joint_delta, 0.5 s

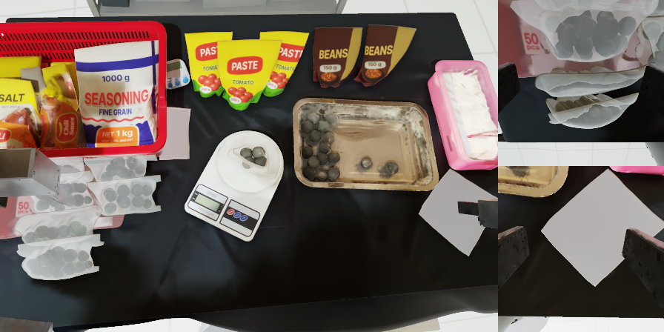R joints 121 -71 -83 -115 22 130 2, 409 -419 132, 30 1 -95, 1 -100 -1, 73. L joints -119 -88 105 -108 -12 134 -20, 481 419 135, 1 0 -100, -1 -100 0, 94. Camera 285 101 784, 34 -10 -94, -9 -99 8

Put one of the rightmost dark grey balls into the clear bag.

R563410392636409436540467
